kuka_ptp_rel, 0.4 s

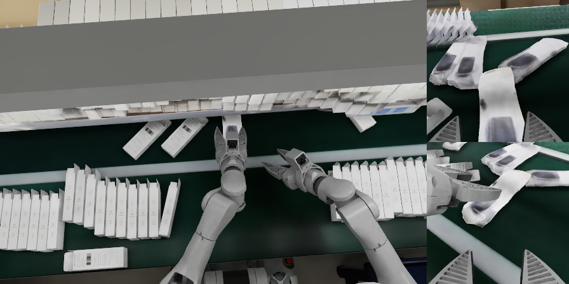R joints -69 -37 5 -142 29 -70 15, 455 -154 85, 58 40 -71, 57 -82 1, 60. L joints 52 -4 32 -110 -19 50 41, 581 -20 54, 81 -5 -58, -7 -100 0, 79. Camera 77 57 1313, 35 -1 -94, -7 -100 -2

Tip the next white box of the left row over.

R: PTP_REL {A1 2.45, A2 2.53, A3 -2.78, A4 0.02, A5 2.87, A6 -2.72, A7 -7.08}
R: GRIP(61.9)
L: PTP_REL {A1 5.38, A2 4.21, A3 -2.42, A4 -14.61, A5 -2.09, A6 9.51, A7 0.47}
L: GRIP(80.3)
